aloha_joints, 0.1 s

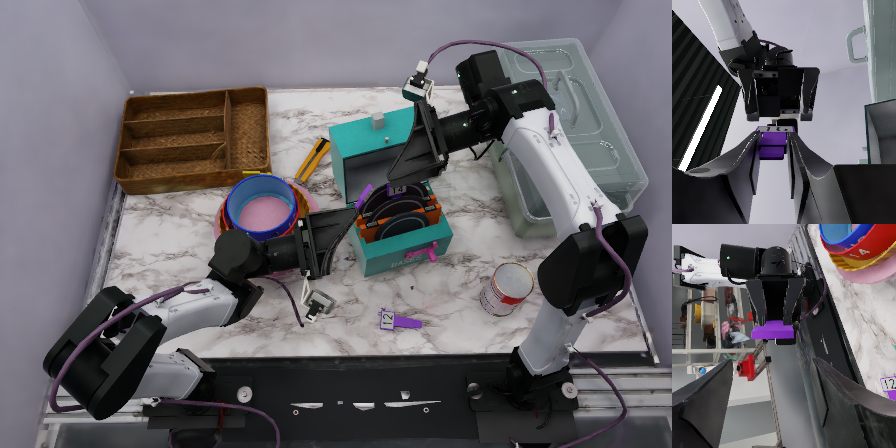R joints 16 104 106 -69 -74 3, 284 -56 323, -16 96 -25, 40 -17 -90, 62. L joints -37 76 22 72 47 100, 223 16 282, 8 -97 21, 40 -16 -90, 20. Camera -156 38 956, 48 0 -88, -1 -100 -1
[-0.653, 1.331, 0.390, 1.256, 0.818, 1.739, 0.24, 0.279, 1.808, 1.854, -1.199, -1.285, 0.044, 0.75]

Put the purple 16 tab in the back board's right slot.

[-0.653, 1.331, 0.390, 1.256, 0.818, 1.739, 0.00, 0.305, 1.708, 1.665, -0.823, -1.272, 0.321, 0.76]
